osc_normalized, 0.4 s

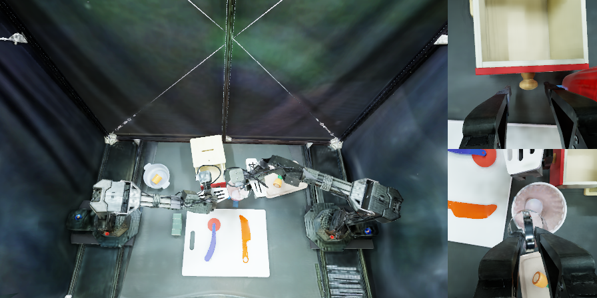R 122 -89 199, -9 36 -93, 98 22 -1, 10. L 134 44 73, 52 -7 -85, 20 -96 20, 39. Camera -165 8 1134, 44 -1 -90, 2 -100 2

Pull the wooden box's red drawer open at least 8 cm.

[0.179, 0.330, 0.000, -0.007, 0.009, -0.011, 1.00, -0.118, 0.041, 0.087, 0.125, -0.139, -0.129, -0.29]
